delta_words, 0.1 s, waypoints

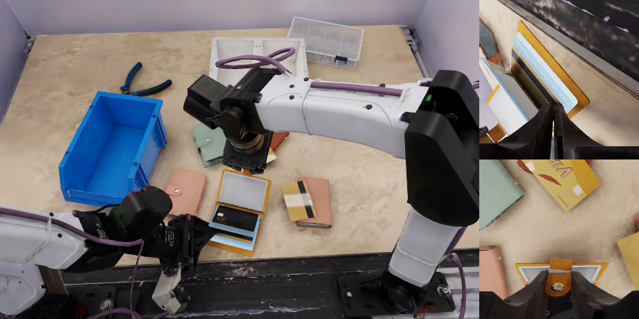R 15 603 361, 11 91 40, 96 0 -26, 20. L -57 674 246, 75 66 7, -66 75 -4, 0. Camera 702, 0 85 53, 100 0 0

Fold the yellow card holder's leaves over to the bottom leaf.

R left 3 down 46 away 13 tipnear 7 ccw 1 tipleft 1 close 4 L left 1 down 3 near 4 tipnear 2 tipleft 1
